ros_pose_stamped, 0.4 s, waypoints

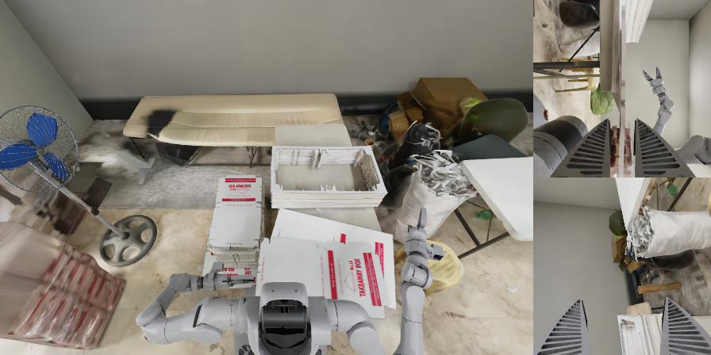R 431 -654 264, 86 -44 -25, -23 12 -97, 115. L 216 148 21, 7 -100 0, 0 0 100, 36. Camera -115 25 1262, 63 3 -78, 2 -100 -3
right_pose: {position: {x: 0.4309, y: -0.6540, z: 0.2638}, orientation: {x: -0.412, y: 0.677, z: -0.521, w: 0.318}}
right_gripper: {position: 0.1153}
left_pose: {position: {x: 0.2163, y: 0.1479, z: 0.0209}, orientation: {x: 0.707, y: 0.028, z: 0.025, w: 0.706}}
left_gripper: {position: 0.0362}

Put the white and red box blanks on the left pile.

right_pose: {position: {x: 0.4319, y: -0.6514, z: 0.2629}, orientation: {x: -0.414, y: 0.676, z: -0.519, w: 0.320}}
right_gripper: {position: 0.1174}
left_pose: {position: {x: 0.2176, y: 0.1481, z: 0.0201}, orientation: {x: 0.707, y: 0.026, z: 0.028, w: 0.706}}
left_gripper: {position: 0.0363}
